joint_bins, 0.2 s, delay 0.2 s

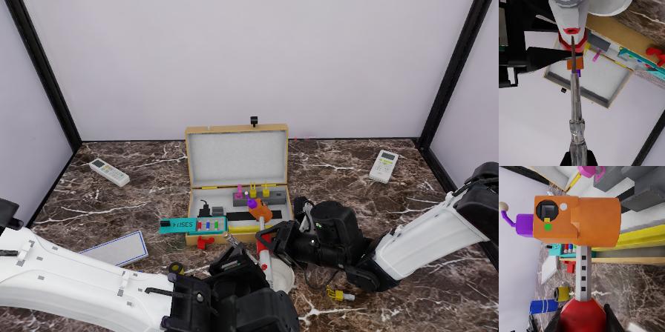R joints 54 106 39 43 -6 66, 282 -29 74, 50 77 -40, 9 -50 -86, 30. L joints -86 106 67 -17 -75 95, 190 24 164, 97 -8 -23, -4 87 -48, 13. Camera -169 -1 663, 76 0 -65, 0 -100 -1

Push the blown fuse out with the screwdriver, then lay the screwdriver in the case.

128 128 128 128 128 128 47 128 129 128 128 128 128 0
